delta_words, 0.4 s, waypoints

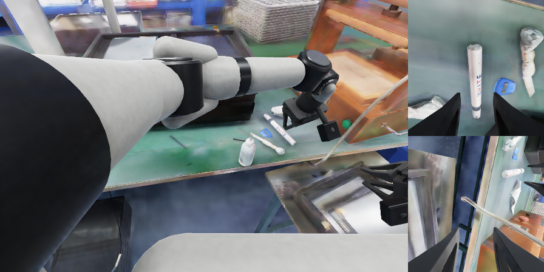R 387 405 262, -40 58 71, -29 -81 51, 35. L 261 406 442, -8 98 21, -92 1 -39, 33. Base. Camera 466, 0 72 70, 100 0 0

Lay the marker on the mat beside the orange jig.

R right 0 open 1 L right 5 down 1 near 2 tipnear 1 ccw 1 open 1 B500500500
